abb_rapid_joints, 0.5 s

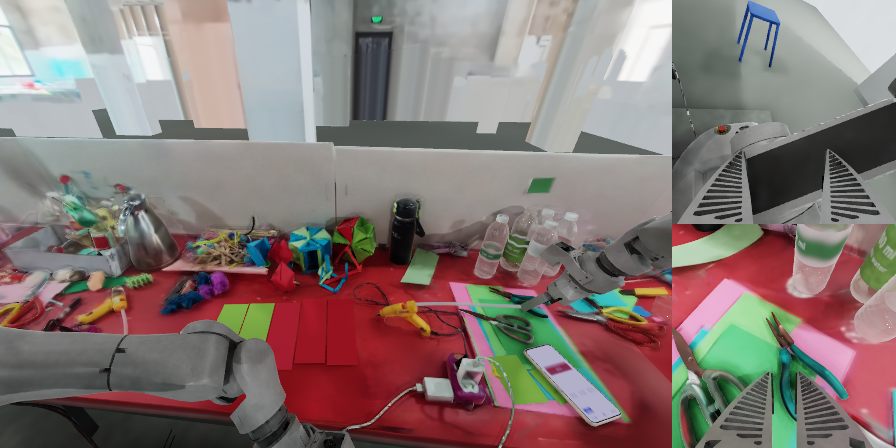R joints 57 -58 -155 -58 90 -18 36, 601 -517 24, 38 18 -91, 43 -91 0, 29. L joints -6 63 97 -136 -39 38 -45, 110 -6 2, -51 -51 -69, -86 32 39, 100. Base. Camera 42 26 612, 87 0 -49, 0 -100 -1
T_ROB_R: MoveAbsJ [56.5,-57.7,-154.8,-57.9,89.9,-17.5,36.3], vmax, fine, tool0;
T_ROB_R: g_MoveTo 29.0;
T_ROB_L: MoveAbsJ [-5.9,63.2,96.8,-136.4,-38.5,38.3,-45.3], vmax, fine, tool0;
T_ROB_L: g_MoveTo 99.7;
Set_base [0.0,0.0,0.0];

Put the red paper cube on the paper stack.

T_ROB_R: MoveAbsJ [60.6,-58.7,-155.4,-60.2,88.9,-19.9,36.3], vmax, fine, tool0;
T_ROB_R: g_MoveTo 30.5;
T_ROB_L: g_MoveTo 100.3;
